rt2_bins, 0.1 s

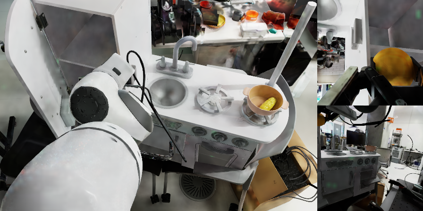R 701 177 473, 79 7 -62, -6 100 3, 53. Camera 156 39 1047, 60 -1 -80, -2 -100 0

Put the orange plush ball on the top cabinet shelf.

0 144 137 126 128 127 129 218
